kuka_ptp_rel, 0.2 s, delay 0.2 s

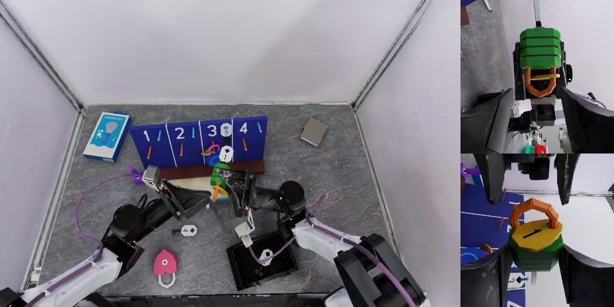R joints 27 95 36 64 -53 -91, 323 -9 228, 16 98 7, -9 -6 99, 58. L joints -30 76 24 52 23 -82, 276 33 221, 62 -79 1, -10 -6 99, 63. Camera 56 -23 877, 47 -2 -88, -2 -100 1

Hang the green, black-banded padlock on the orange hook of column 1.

R: PTP_REL {A1 -0.12, A2 0.39, A3 -2.01, A4 3.13, A5 3.41, A6 20.18}
R: GRIP(16.5)
L: PTP_REL {A1 1.95, A2 -4.78, A3 0.67, A4 -9.55, A5 0.10, A6 8.61}
L: GRIP(53.9)
